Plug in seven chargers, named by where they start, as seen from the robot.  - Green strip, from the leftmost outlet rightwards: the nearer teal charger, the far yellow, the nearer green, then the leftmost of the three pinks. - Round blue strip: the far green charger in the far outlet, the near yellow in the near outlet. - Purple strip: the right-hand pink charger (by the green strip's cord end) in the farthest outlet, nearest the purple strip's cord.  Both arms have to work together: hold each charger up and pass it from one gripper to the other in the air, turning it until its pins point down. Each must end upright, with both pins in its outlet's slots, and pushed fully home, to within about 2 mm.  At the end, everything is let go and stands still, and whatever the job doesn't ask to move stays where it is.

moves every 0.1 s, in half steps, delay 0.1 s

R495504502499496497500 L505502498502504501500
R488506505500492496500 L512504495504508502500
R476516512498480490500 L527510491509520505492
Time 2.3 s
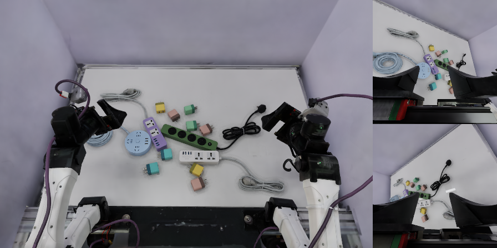C559 R574672355496546588586547479086 L439672363528535589586450492086

R463524520496468485500 L543516486513530505492
R451532527497458479495 L559514481521542506491
R444530530501452476495 L569508479528550507500
R441528533504448475494 L573502479532554507500
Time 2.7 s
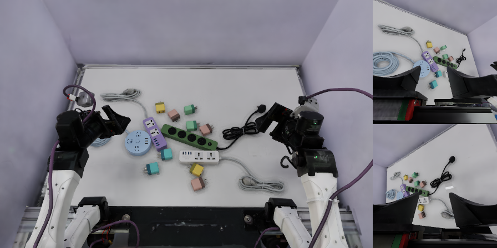C559 R569676357488551585590542488083 L443677360537534586586452482077

R441522533505446476500 L576500478534554508500
R440522535506446474500 L576500478534556508500
R438522534506444474500 L575498475536556509500
R437518531508444475500 L573498476536554509489
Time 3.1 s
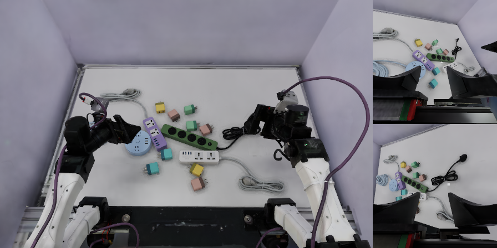C559 R560683361474557578594532509080 L453681357556528578580457458076

R439512532510444476500 L573502476534554508489
R438504534512444477494 L570506477532552507492
R436496537514442478494 L564508479530550506500
R437494540513442479494 L550504481527540505500
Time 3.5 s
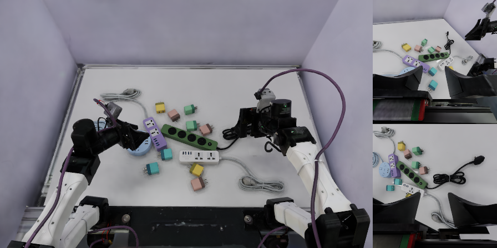C559 R552692364462565566592522531076 L463683354573521565568466435066

R435498539513442479500 L538498483523532503500
R437502536512442481500 L524490488520522501500
R436504533510442480500 L516488490515516501500
R437506531509442482500 L511494492511510501500
